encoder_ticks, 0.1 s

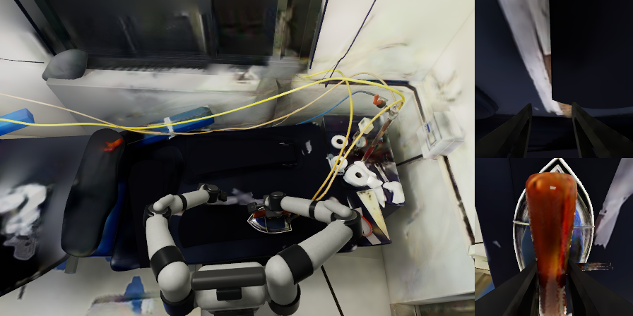R joints -71 55 -93 -113 10 42 -45, 341 -186 125, -3 -1 -100, 100 7 -3, 32. L joints -64 18 -93 -75 -3 52 -55, 454 145 65, 4 33 -94, -99 11 -1, 44. Camera -97 -33 1386, 51 -1 -86, -7 -100 -2
1245,2672,986,767,2159,2525,1533,32,1319,2250,990,1193,2009,2640,1422,44

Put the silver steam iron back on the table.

1239,2707,1010,799,2169,2489,1521,0,1319,2250,990,1193,2009,2640,1422,44
